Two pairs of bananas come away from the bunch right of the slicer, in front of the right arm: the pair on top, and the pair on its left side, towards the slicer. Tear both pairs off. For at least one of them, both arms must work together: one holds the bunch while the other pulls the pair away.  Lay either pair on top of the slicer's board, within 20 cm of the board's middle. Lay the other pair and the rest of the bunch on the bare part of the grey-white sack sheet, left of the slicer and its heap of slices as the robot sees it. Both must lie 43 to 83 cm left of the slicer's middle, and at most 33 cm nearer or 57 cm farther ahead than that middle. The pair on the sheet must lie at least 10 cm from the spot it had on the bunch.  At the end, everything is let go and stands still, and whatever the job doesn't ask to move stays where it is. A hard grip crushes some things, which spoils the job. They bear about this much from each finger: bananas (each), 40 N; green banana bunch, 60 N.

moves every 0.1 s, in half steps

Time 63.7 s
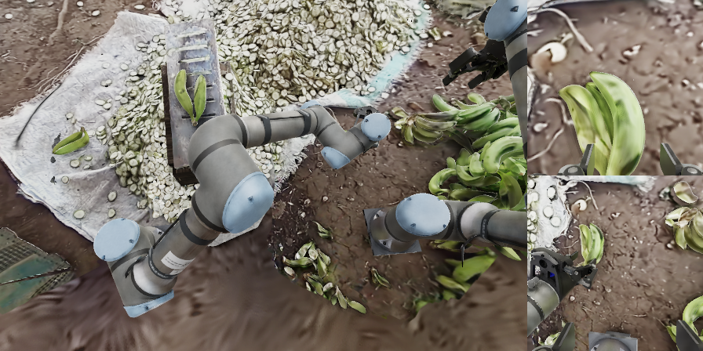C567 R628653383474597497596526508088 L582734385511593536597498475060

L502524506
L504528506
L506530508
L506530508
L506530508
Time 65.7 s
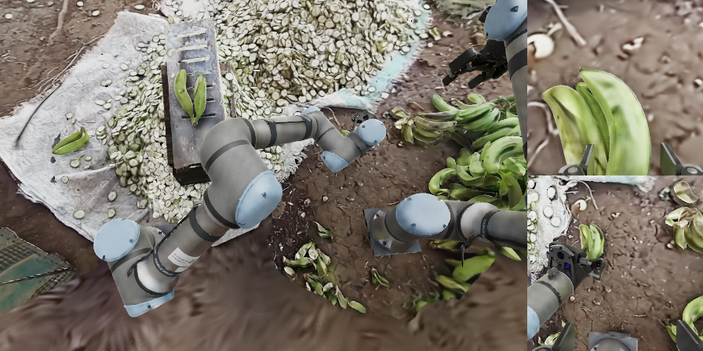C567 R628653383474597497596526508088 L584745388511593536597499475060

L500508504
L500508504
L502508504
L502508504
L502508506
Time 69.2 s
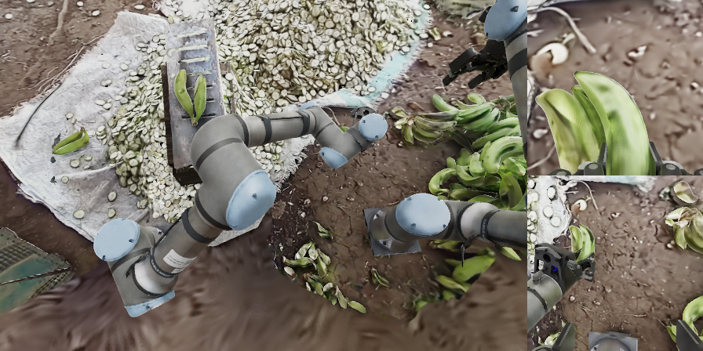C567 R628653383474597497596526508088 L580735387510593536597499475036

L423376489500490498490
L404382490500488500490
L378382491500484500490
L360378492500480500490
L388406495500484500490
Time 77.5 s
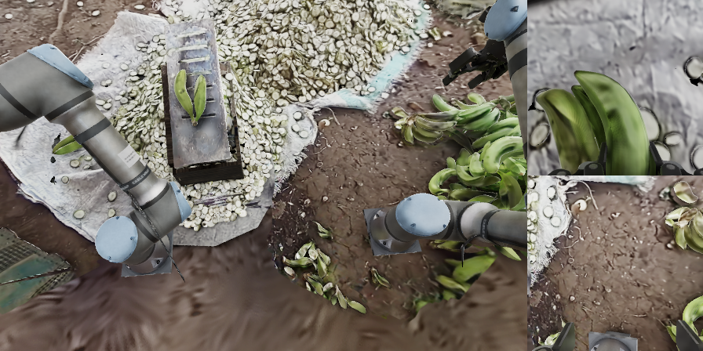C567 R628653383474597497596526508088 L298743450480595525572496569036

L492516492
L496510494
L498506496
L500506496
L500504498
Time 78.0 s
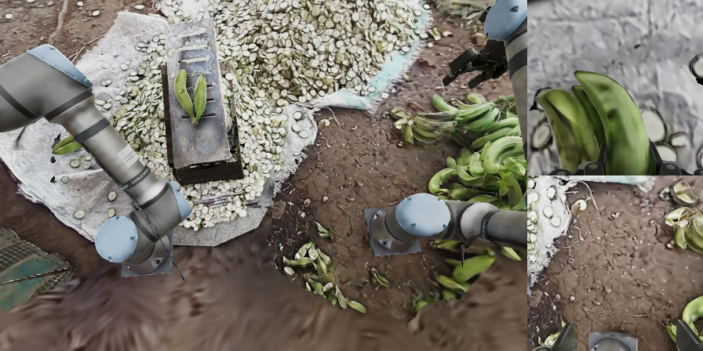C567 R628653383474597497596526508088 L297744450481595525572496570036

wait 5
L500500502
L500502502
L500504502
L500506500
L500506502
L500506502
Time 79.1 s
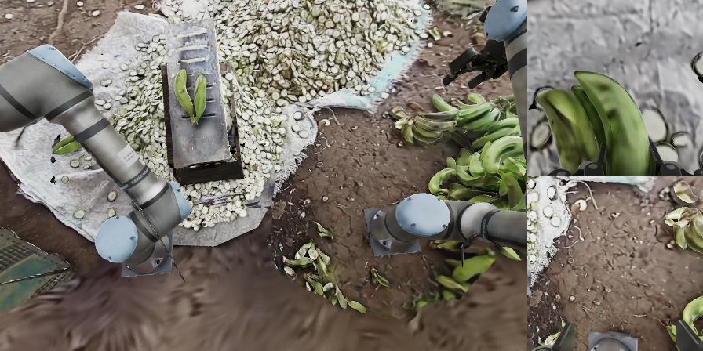C567 R628653383474597497596526508088 L297745449481595525572496570036

L500508502
L500508500
L500508500
L500508500
L500508500
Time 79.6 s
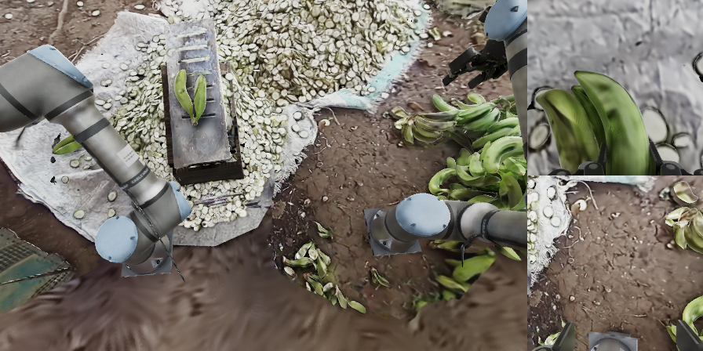C567 R628653383474597497596526508088 L297746450481595525572496570036

L500510500
L500510500
L500510500
L500508500
L500508500
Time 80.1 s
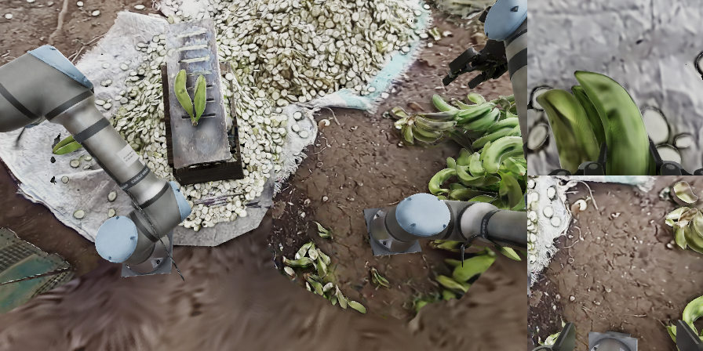C567 R628653383474597497596526508088 L297747450481595525572496570036

L500508500
L500510500
L500510500
L502510500
L502510500
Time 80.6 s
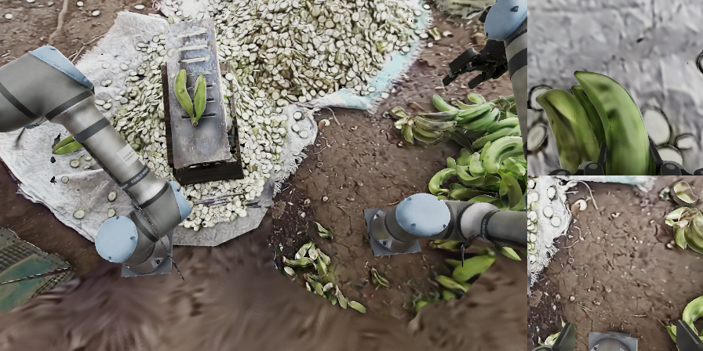C567 R628653383474597497596526508088 L297749450481595525572496570036

L502508500
L502510500
L500500500
hold
hold
hold
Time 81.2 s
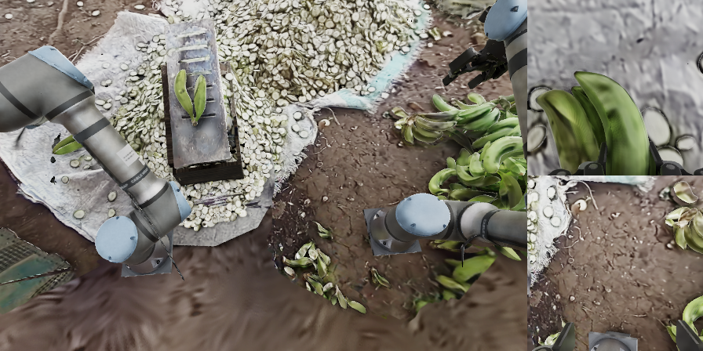C567 R628653383474597497596526508088 L297749450480595525572496570036

L500500500500500500514
L500500500500500500514
L500500500500500500514
L500500500500500500514
L500500500500500500514
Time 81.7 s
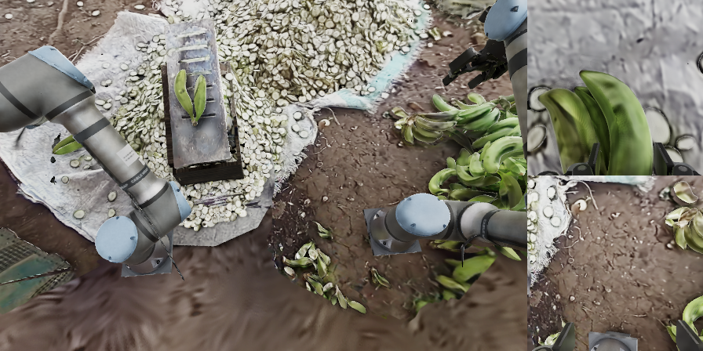C567 R628653383474597497596526508088 L297749450480595525572496570050

hold
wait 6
L510458488
L517414477
L523374465500500500507
L526346457500500500507
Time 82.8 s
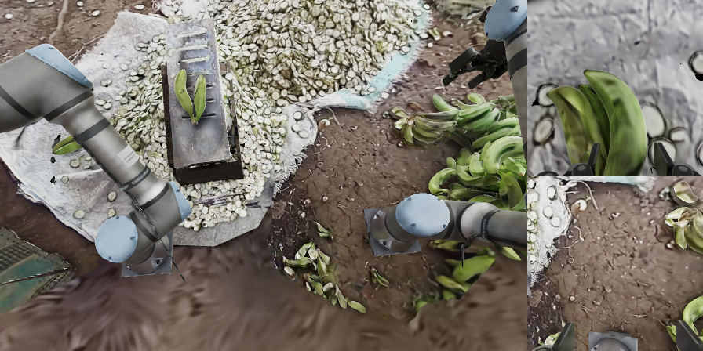C567 R628653383474597497596526508088 L298743448480595525572496569050

L522332451500500500522
L518326449500500500522
L512324447500500500534
L508366460500500500531
L506364458500500500522
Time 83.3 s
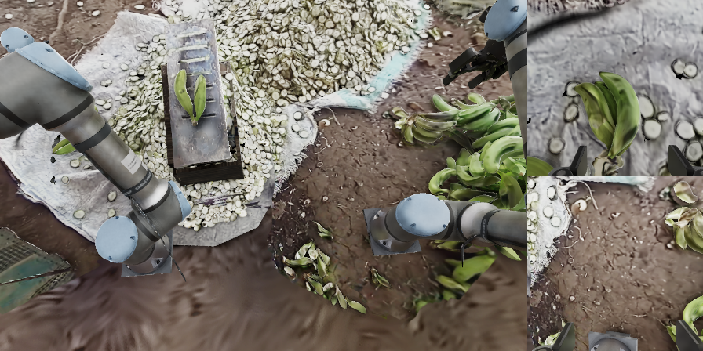C567 R628653383474597497596526508088 L301716441480595525572496570076

L505404470500500500516
L503432478500500500507
L502458488
L500476494
L498490498
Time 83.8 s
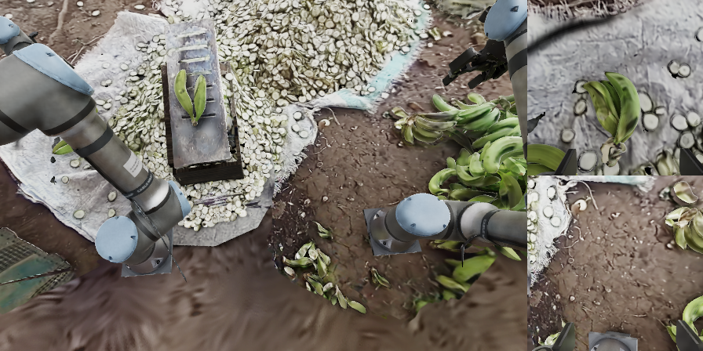C567 R628653383474597497596526508088 L301706437481595525572496570087

hold
L498504502
L500508504
L500508504
L500508504
L500508502
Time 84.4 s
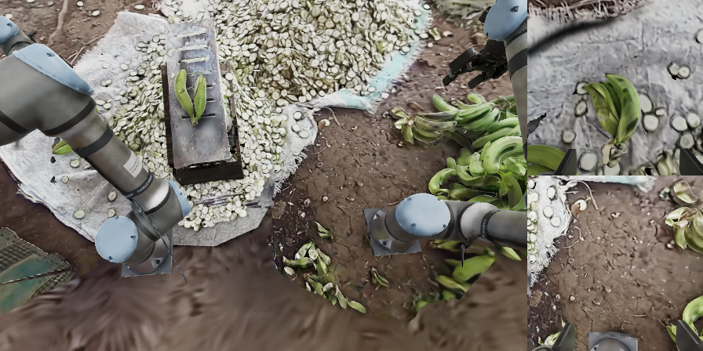C567 R628653383474597497596526508088 L301706438480595525572496570087

L502506502
hold
hold
hold
hold
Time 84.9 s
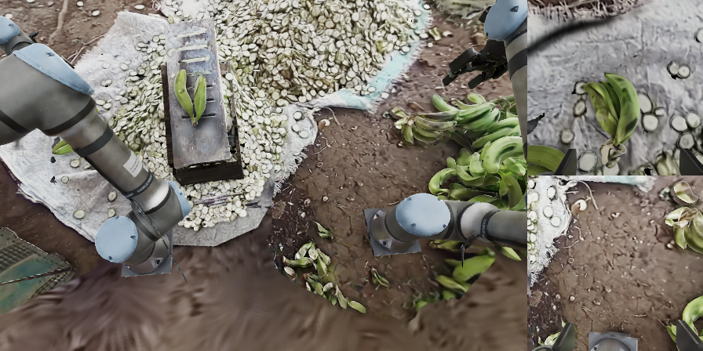C567 R628653383474597497596526508088 L301706438480595525572496569087

hold
hold
hold
hold
hold
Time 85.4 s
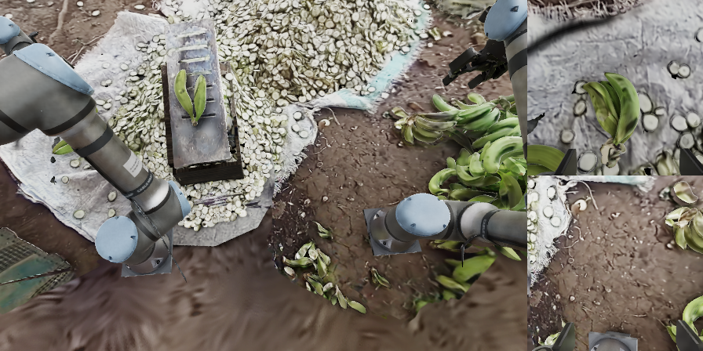C567 R628653383474597497596526508088 L301706438480595525572496570087

hold
hold
hold
hold
hold
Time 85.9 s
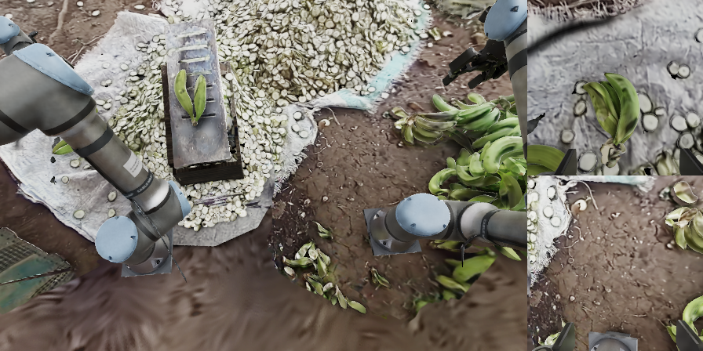C567 R628653383474597497596526508088 L301706438480595525572496570087

done
